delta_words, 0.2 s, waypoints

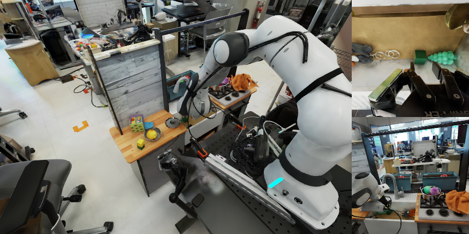R 72 810 847, -17 94 29, -83 2 -56, 45. Camera 781, 0 70 72, 100 1 0

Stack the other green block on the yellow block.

R left 4 down 7 away 4 cw 1 tipleft 1 open 1
